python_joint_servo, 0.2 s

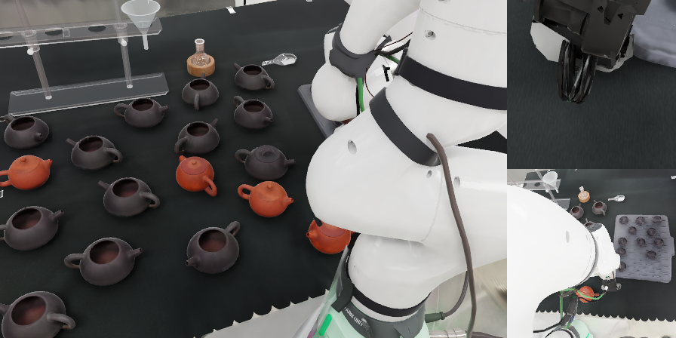R joints -30 10 4 -154 -35 143 -39, 331 -150 17, 0 0 -100, 100 4 0, 50, tips -14 -76 261, -15 -1 267, -38 -48 187, -55 -49 184, -73 -50 175. Camera -247 307 724, 66 -27 -70, -35 -94 4
arm.servo_j([-0.521, 0.179, 0.067, -2.687, -0.618, 2.491, -0.682])
arm.gripper.move(0.050)
arm.move_thumb(-0.014, -0.076, 0.261)
arm.move_index(-0.015, -0.001, 0.267)
arm.move_middle(-0.038, -0.048, 0.187)
arm.move_ring(-0.055, -0.049, 0.184)
arm.move_little(-0.073, -0.050, 0.175)

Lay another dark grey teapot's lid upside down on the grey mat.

arm.servo_j([-0.522, 0.144, 0.075, -2.696, -0.594, 2.469, -0.705])
arm.gripper.move(0.034)
